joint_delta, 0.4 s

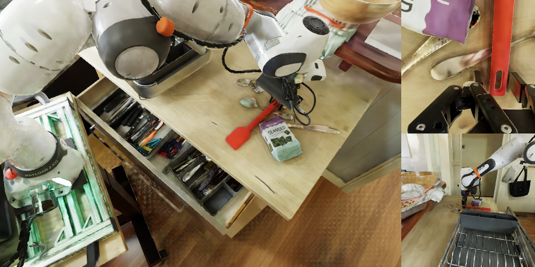R joints -8 56 -2 -74 3 131 -25, 733 -114 11, 0 2 -100, -25 97 2, 37. Camera 242 -433 778, 22 40 -89, 88 -48 1

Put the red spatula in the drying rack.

R508513494510494502514499
